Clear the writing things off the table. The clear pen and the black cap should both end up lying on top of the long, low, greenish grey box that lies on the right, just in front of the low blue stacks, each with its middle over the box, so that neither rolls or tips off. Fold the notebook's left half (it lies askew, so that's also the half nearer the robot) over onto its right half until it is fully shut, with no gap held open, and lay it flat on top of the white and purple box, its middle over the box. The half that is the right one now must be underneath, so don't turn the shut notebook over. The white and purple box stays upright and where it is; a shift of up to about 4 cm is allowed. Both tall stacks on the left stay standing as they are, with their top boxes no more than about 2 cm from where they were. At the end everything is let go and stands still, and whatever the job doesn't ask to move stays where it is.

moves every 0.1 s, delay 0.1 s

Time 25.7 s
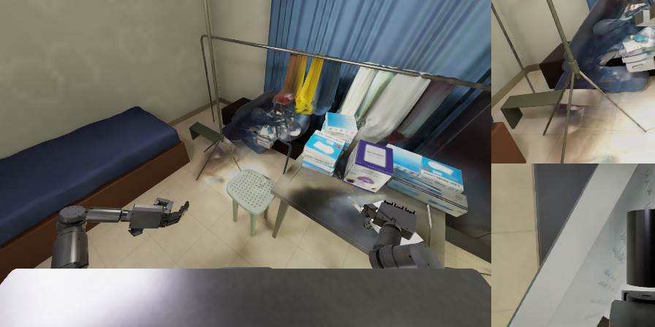C547 R625662314496600498403496476014e613633217 L405675343468547582594507532129e389631254 E500547

hold
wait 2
R503499501500500501495
R506497502499500502495
R510496502499500502500
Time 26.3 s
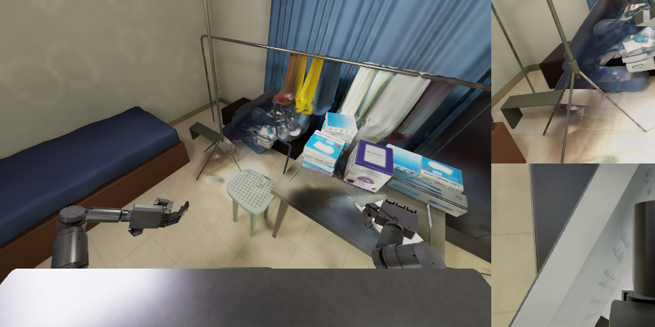C547 R626661315494600498403494476007e614633218 L405675343468547582594507532129e389631254 E500547

R512496502499500503500
R512496503499500503500
R512497503499500503500
R513498502499500503500
